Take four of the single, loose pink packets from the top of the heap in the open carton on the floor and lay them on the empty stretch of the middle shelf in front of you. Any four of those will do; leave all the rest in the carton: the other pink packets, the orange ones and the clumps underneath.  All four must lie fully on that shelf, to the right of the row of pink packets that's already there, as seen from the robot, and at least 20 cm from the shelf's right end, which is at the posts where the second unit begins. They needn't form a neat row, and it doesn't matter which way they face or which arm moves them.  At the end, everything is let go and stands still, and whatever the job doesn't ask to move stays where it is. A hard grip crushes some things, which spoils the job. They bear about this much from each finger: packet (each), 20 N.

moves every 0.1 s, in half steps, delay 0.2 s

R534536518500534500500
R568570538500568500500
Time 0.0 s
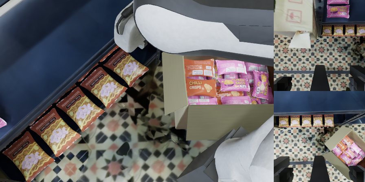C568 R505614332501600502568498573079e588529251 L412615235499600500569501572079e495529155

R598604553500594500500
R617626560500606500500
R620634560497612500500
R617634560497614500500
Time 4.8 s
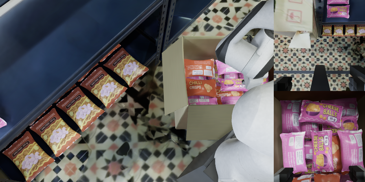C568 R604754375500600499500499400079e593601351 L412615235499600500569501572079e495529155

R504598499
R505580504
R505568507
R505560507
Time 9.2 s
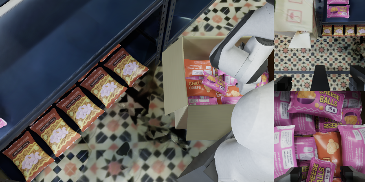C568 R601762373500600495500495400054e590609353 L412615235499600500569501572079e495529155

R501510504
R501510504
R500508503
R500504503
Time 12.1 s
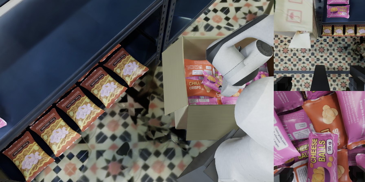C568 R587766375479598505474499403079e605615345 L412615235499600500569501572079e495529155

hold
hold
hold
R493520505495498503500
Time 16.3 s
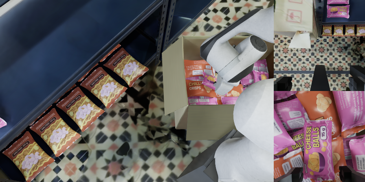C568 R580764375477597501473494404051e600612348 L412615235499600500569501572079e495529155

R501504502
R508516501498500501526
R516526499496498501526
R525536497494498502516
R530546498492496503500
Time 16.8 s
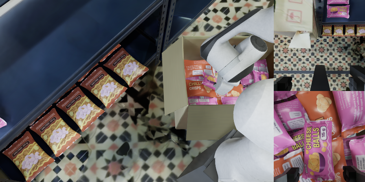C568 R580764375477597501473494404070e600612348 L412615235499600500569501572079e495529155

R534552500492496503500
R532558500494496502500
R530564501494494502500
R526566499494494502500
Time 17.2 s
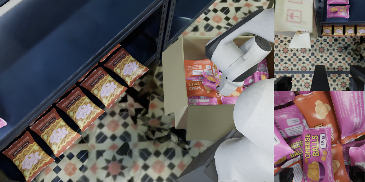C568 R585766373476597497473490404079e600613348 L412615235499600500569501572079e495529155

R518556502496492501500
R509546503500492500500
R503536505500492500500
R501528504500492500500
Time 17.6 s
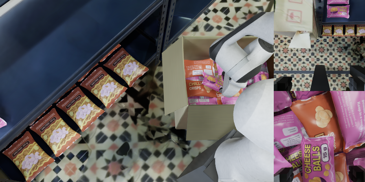C568 R588771373474596494472487405079e600616347 L412615235499600500569501572079e495529155

R501524504500492500500
R501524504502492499500
R502522503502492499500
R500518500
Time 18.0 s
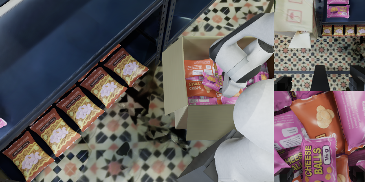C568 R589772373474596494473487405079e600618347 L412615235499600500569501572079e495529155

R502512499
R502506499
hold
R501494502
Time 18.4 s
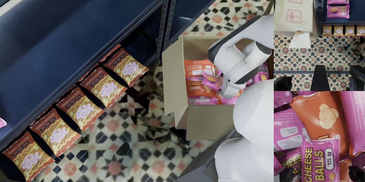C568 R588775373475597493476487404079e599621347 L412615235499600500569501572079e495529155

R501492502
R500492500
R500494500
R500494500
R500494500
R500494500
R500494500
R493506497
R489518495
R488526496
R488536496
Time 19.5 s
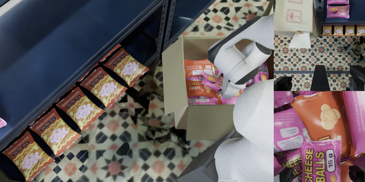C568 R589776373475597493476487404079e599621347 L412615235499600500569501572079e495529155

R486540498
R487542499
R488536501
R491530504
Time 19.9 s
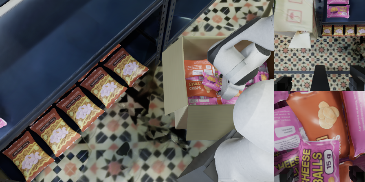C568 R588777372474596493476486404079e599622347 L412615235499600500569501572079e495529155

R492524506
R493520505
R493518505502502499495
R492518503502502499495
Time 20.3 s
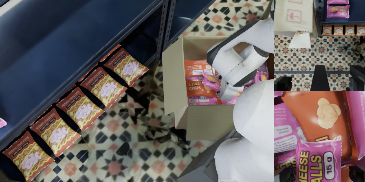C568 R588779372474596493476486404079e598625347 L412615235499600500569501572079e495529155

R492516503500502497495
R494514502500502497495
R498508501500502497495
R501504502500500497495
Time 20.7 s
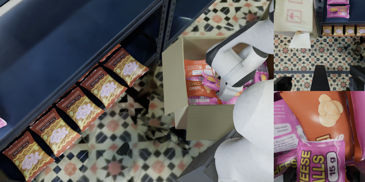C568 R587780372474596493476487404069e598626346 L412615235499600500569501572079e495529155

R503502498499500498495
R503500498500500500495
R505500497500500500495
R504500495500500500495
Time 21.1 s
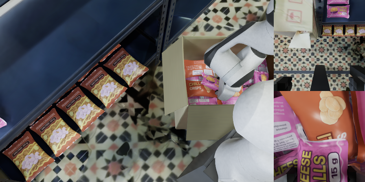C568 R586781373475597493476487404061e597627346 L412615235499600500569501572079e495529155

R504500495500500500495
R502500496500500500495
R502500496500500500509
hold
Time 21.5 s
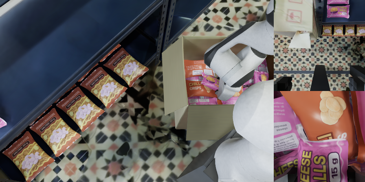C568 R586781373475597493476487404060e597627346 L412615235499600500569501572079e495529155

hold
hold
R500492497
R500484497
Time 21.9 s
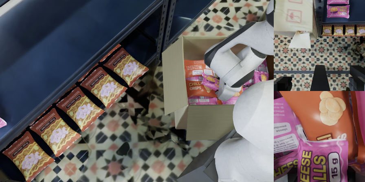C568 R587781373475597494476487404060e597627347 L412615235499600500569501572079e495529155

R499458498
R499432498
R494406499
R493386500
R490372502
R488366501
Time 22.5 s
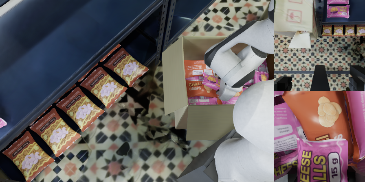C568 R587778373477597494476488404060e597623347 L412615235499600500569501572079e495529155

R488390496
R488418494
R490446492
R490464492
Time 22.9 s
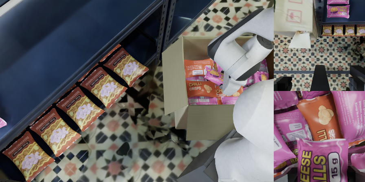C568 R587766374476597494477488403060e599612349 L412615235499600500569501572079e495529155

R491472494
R493476497
R497478502
R500484503
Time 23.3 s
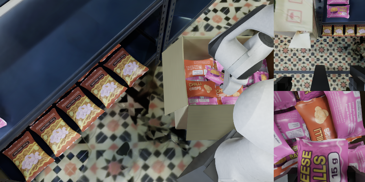C568 R586762372475597493476487404060e599608349 L412615235499600500569501572079e495529155

R501492502
hold
R500504500
R500506500
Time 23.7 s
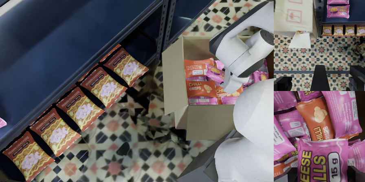C568 R586759373475597494475487404060e600605349 L412615235499600500569501572079e495529155

R500506500
R500506500
R500506500
R500506500
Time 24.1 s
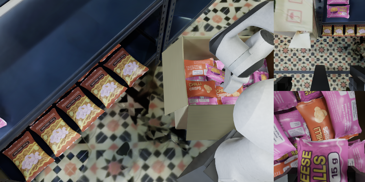C568 R586759373475597494476487404060e600605349 L412615235499600500569501572079e495529155

R500506500
R500506500
R500506500
R484456501503478500500
R467404501507456500500
R444356497510436498500
R428318491511424495500
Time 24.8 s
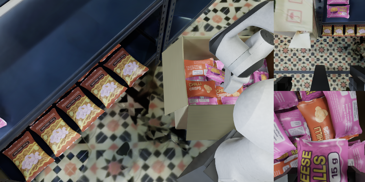C568 R585759373475597493480488403060e599603349 L412615235499600500569501572079e495529155

R410306475513416494500
R395308458511414492500
R375332436511412492500
R364354420511414492500
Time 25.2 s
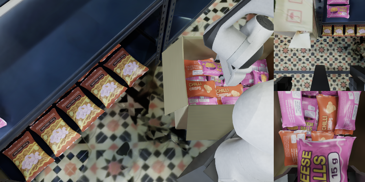C568 R574739374476597491515495401060e592586349 L412615235499600500569501572079e495529155

R354382409511416492500
R349400405513418494500
R347412407514420492500
R347416409515422494500
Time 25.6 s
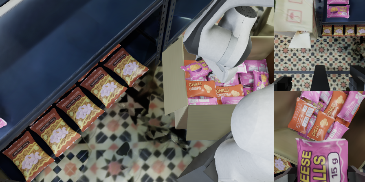C568 R553721364482598488554499416060e576567347 L412615235499600500569501572079e495529155

R346418412515422494500
R346416415514422495500
R347414417515422497500
R348412418515422497500
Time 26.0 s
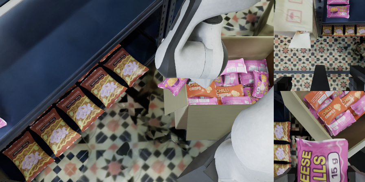C568 R529711350489598487582502443060e554558341 L412615235499600500569501572079e495529155

R350412417515422497500
R352414418514422495500
R353414422514422495500
R351416423514422495500
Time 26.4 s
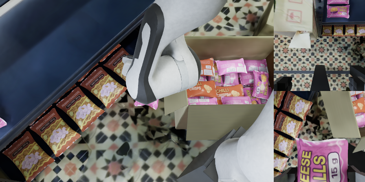C568 R504702337493599489598504478060e534549326 L412615235499600500569501572079e495529155

R346418427513422498500
R343420432513424498500
R337428445513424498500
R332434458515422497500
